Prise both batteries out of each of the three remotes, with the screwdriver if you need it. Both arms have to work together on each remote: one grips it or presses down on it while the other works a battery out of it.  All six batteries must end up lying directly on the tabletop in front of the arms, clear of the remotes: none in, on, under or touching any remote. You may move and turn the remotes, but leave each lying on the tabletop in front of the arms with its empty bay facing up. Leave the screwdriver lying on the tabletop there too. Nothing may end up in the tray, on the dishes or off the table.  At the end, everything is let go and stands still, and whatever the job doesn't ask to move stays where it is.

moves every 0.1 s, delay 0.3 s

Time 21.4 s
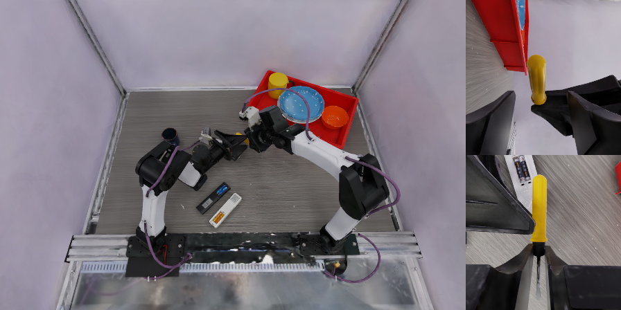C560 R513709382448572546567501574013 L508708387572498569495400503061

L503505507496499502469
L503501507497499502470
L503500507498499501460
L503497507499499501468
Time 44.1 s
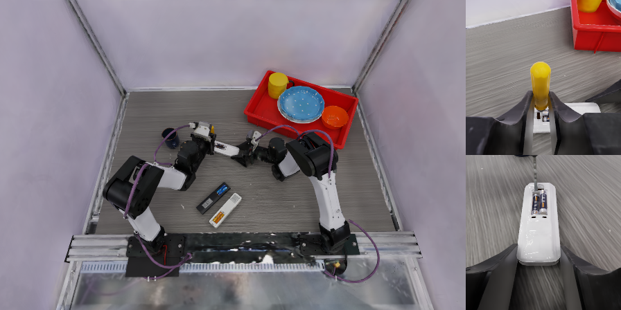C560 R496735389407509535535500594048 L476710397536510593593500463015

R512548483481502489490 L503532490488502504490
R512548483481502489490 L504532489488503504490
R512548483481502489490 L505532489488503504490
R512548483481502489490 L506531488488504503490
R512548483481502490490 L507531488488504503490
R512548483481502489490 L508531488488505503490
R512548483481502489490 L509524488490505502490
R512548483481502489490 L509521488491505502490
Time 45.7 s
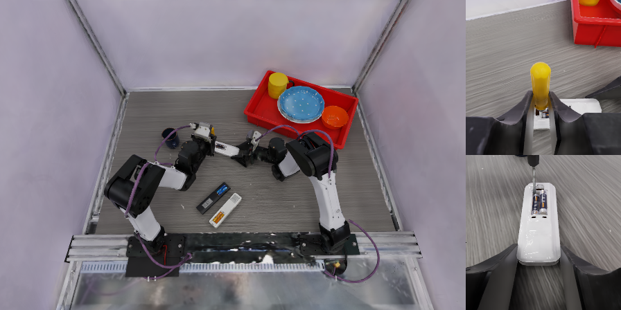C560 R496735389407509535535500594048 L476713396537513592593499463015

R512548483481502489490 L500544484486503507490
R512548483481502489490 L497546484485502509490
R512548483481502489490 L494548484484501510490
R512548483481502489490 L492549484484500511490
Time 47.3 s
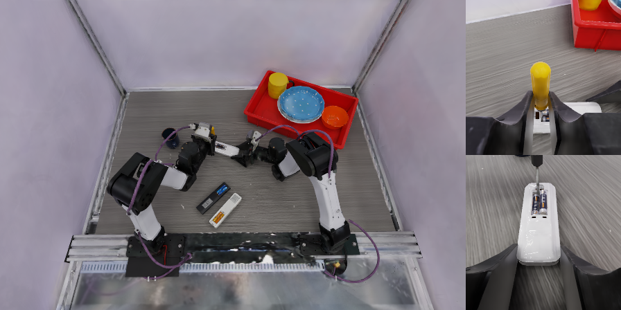C560 R496735389407509535535500594048 L477713397536511593593498464015

R512548483481502489490 L486549487481499505490
R512548483481502489490 L480548491479497498490
R512548483481502489490 L476549492477497492490
R512548483481502489490 L475550493475497487490
R512548483481502489490 L475551492474497486490
R512548483481502489490 L475553492474497486490
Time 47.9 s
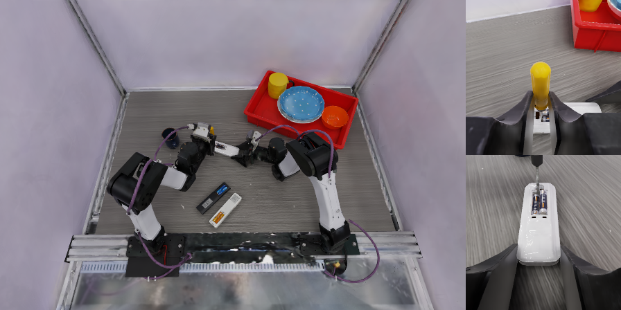C560 R496735389407509535535500594048 L476713398537510592593494464015

R512548483481502489490 L475553493474496485490
R512548483481502489490 L474553493474496484490
R512548483481502489490 L475550495476496483490
R512548483481502489490 L476546497477496482490
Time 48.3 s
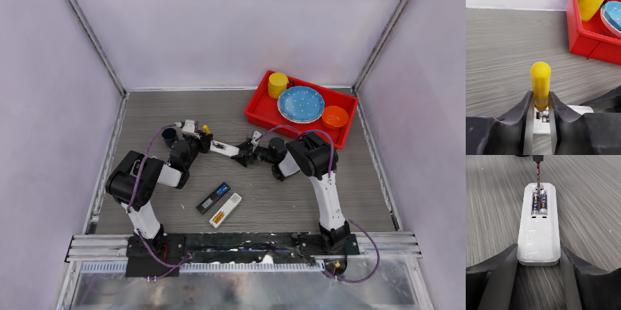C560 R496735389407509535535500594048 L471713399540509591589472464015

R512548483481502489490 L481534498482496486490
R512548483481502489490 L487523499488496492490
R512548483481502489490 L488506501494497497490
R512548483481502489490 L487492504498497499490
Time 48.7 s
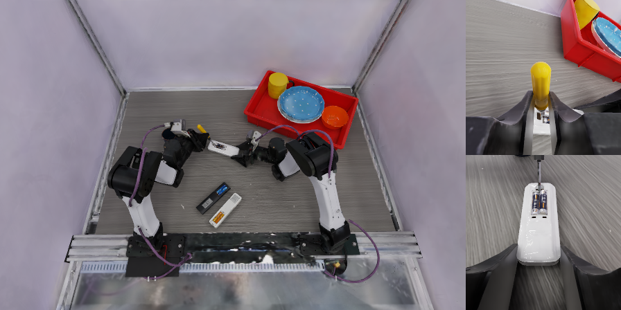C560 R496735389407509535535500594048 L468715401542507590581453466015

R512548483481502489490 L488484504500497504490
R512548483481502489490 L489475504502497508490
R512548483481502489490 L495464503506497516490
R512548483481503489490 L501454502511497522490
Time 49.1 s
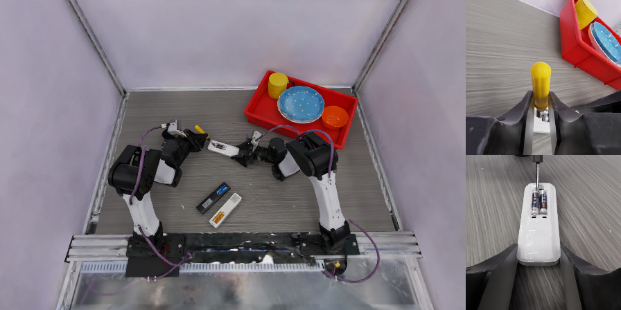C560 R496735389407509535535500594048 L466717401543509590576443469015

R512548484481503489490 L495443508512494525490
R513548485481504489490 L487436514512489525490
R513548485481504489490 L478430520511486524490
R513548485481504489490 L473428521511484523490
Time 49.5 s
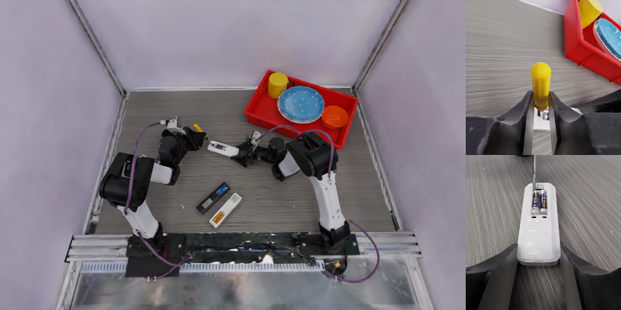C560 R496735389406509534534501594048 L465712400541513590582452470015

R513548485481504489490 L471430519510483523490
R513548485481504489490 L469431517509482522490
R514548486481504489490 L470430515509483522490
R514548485481504489490 L471426514510483522490
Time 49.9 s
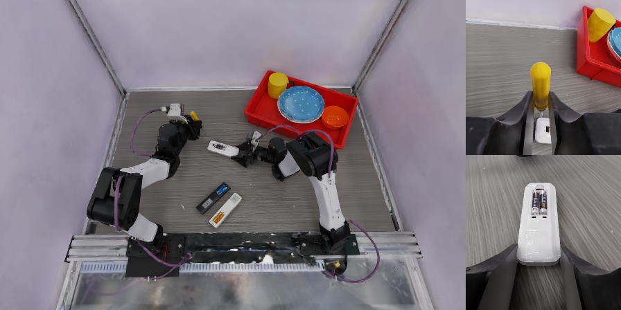C560 R496735389406509534534501594048 L461696405529513595593472475015

R514548486481504489490 L478438508509487516490
R513548485481504489490 L485452502508491511490
R513548485481504489490 L490465497506495506490
R513548485481504489490 L494468497506497503490
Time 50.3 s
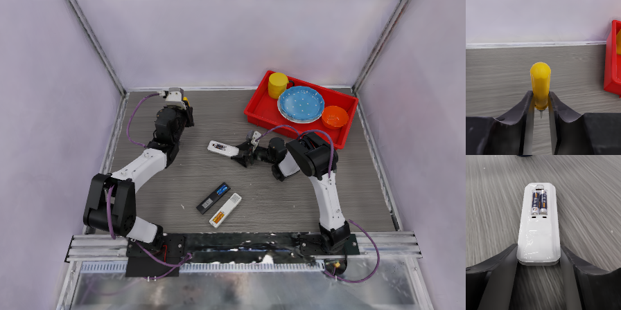C560 R496735389406509534534501594048 L454683411514513598599492487015

R513548485481504489490 L496465498508498502490
R513548485481504489490 L497461499509498501490
R513548485481504489490 L498462499510498500490
R514548485481504489490 L499469499508499499490
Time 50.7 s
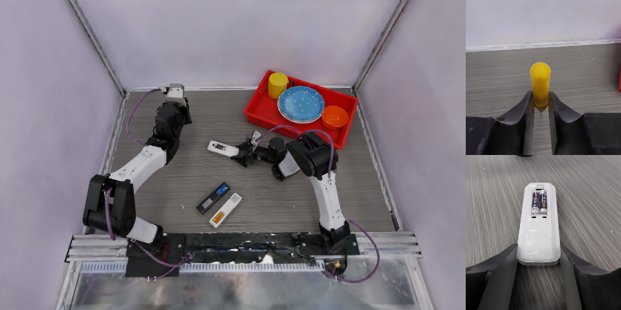C560 R496735389406509534534501594048 L452682411508516598600499492015

R514548486481504489490 L500485500504500499490
R513548485481504489490 L500498502
R513548485481504489490 L501504502
R513548485481504489490 L501504502
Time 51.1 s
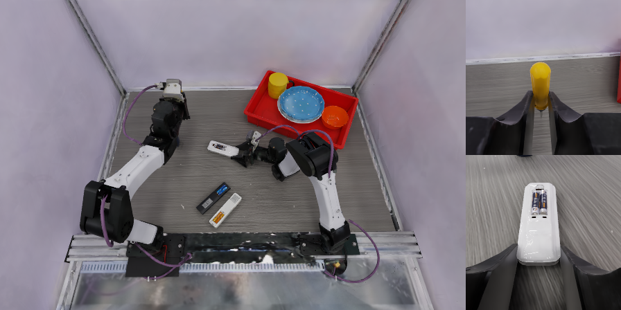C560 R496735389406509534534501594048 L451672410507508599600500493015

R514548485481504489490 L501504502
R513548485481504489490 L501504502
R513548485481504489490 L501505502
R513548485481504489490 L502505502
R514548485481504489490 L502505501
R513548485481504489490 L501503500
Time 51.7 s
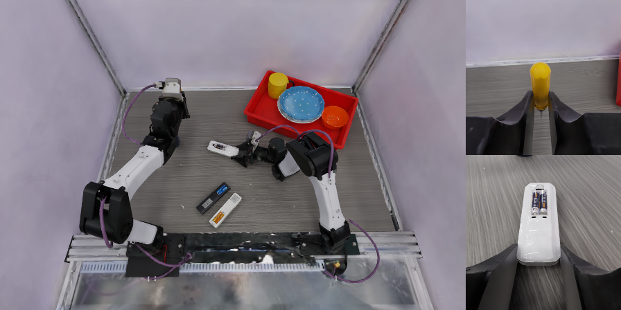C560 R496735389406509534534501594048 L451671410507507600600500493015

R513548485481504489490
R513548485481504489490
R514548486481504489490
R510536489486503492490
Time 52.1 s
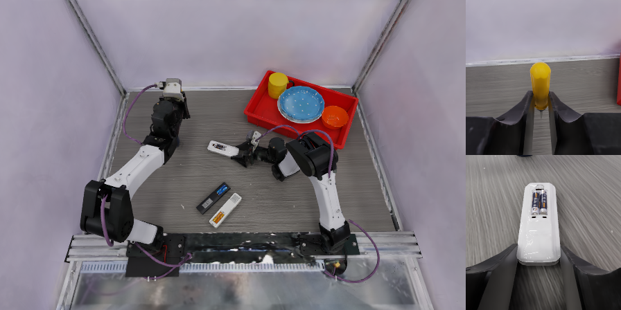C560 R496735389406509534534501594048 L451672411507508599600500493015

R507524492490502495490
R503512495495501497490
R500501499500500500490
R500494499499498499490
R501486499499496499490
R501478499499495499490
R500470498499493499490
R497463496500491500490
R493457497502490501490
R481456493505489503490
R471457490506487504490
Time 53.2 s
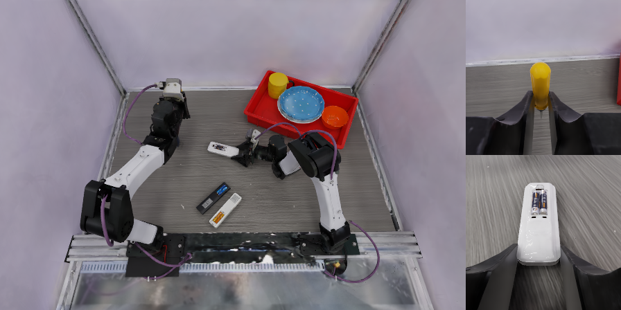C560 R496734388406513531531504595048 L451672411507508599600500493015

R463464484507487504490
R456469479506486503490
R455473476506486503490
R456476478506487504490
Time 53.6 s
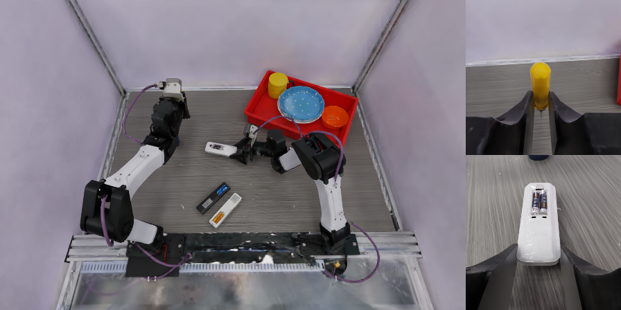C560 R492730387404514523524507597048 L451672411507508599600500493015

R458479481506488504490
R459484481505488503490
R459488480503488502490
R459488479503488502490
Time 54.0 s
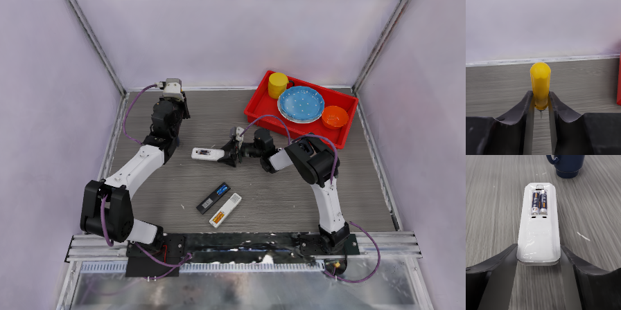C560 R481726381402513512513506599048 L451672411507508599600500493015

R458488479503488503490
R458487478504488503490
R458488478504488503490
R459487478503488503490
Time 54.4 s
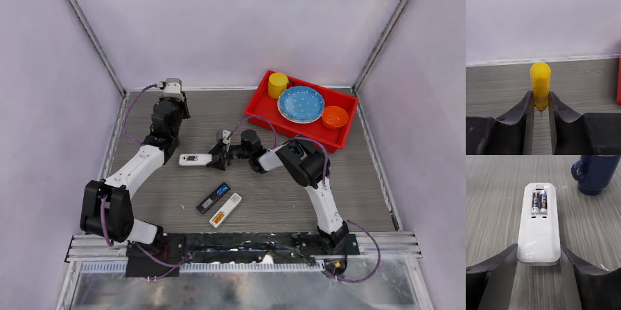C560 R467726375401512501502505600048 L451672411507508599600500493015

R463492480503489503490
R470497483503490503490
R480498488503493503490
R488501492503495503490
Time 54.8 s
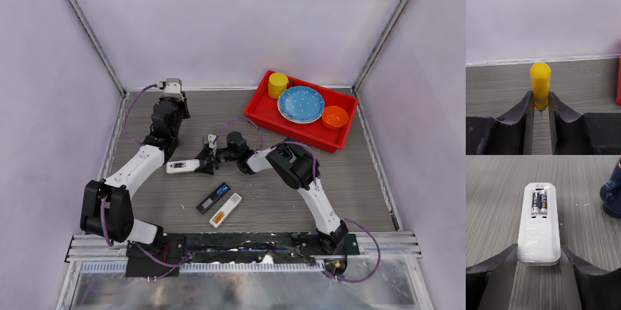C560 R455727369401512491491505600048 L451672411507508599600500493015

R493499496504496504490
R493496498504497505490
R493490498505497506490
R493490498505497505490
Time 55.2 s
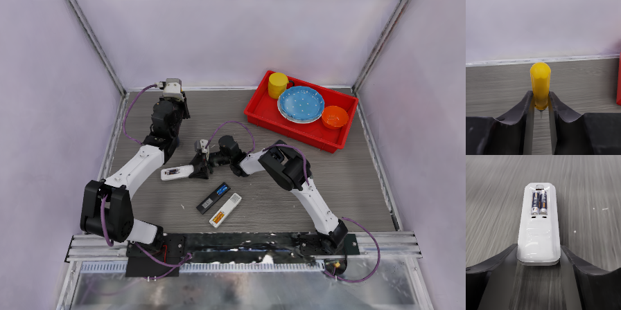C560 R450732366402514486486507599048 L451672411507508599600500493015

R494492498505498505490
R494494498504498504490
R495497498504498504490
R495499497503498503490
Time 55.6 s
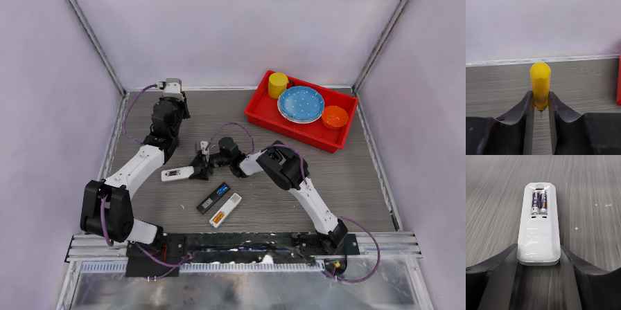C560 R450734366402513485486506599048 L451672411507508599600500493015

R496500497503498503490
R496500497502499502490
R497500497
R497499497
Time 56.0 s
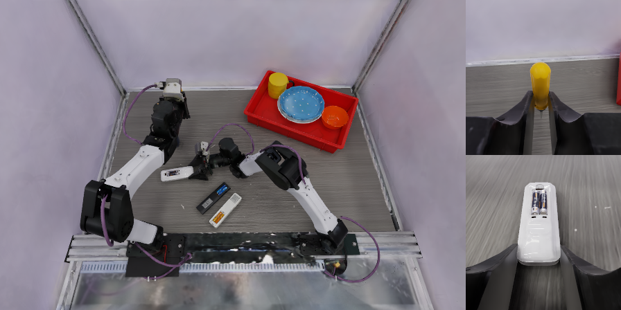C560 R449735366402511484485504599048 L451672411507508599600500493015

R497499497
R497499497
R497499497
R497499497
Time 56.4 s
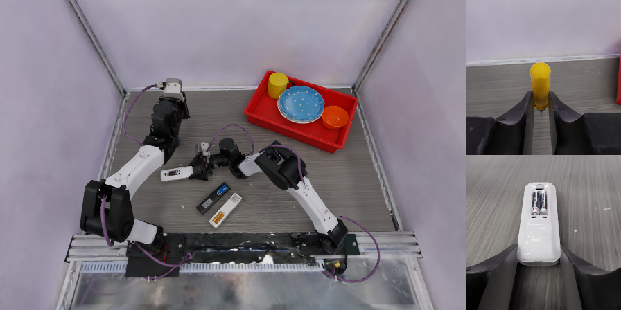C560 R449735366402510484484502599048 L451672411507508599600500493015

R497499497
R498499497
R498499498
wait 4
R500499501500500500520
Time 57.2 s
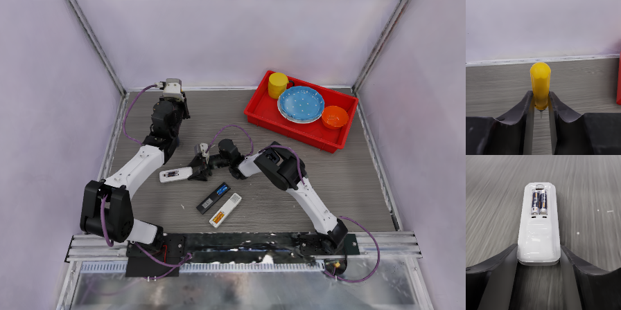C560 R448735365402510484484502599048 L451672411507508599600500493015

R500499501500500500520
R500499501500500500518
R501499502
R501499502
R501499502
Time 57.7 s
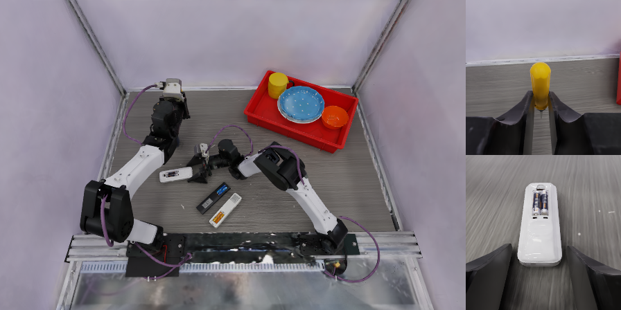C560 R448735365402510483483502599066 L451672411507508599600500493015

R501499502
R501482502
R501464502
R501447501501499499500
R501430502502497498500
R512432493507492496500
R523443483510486494500
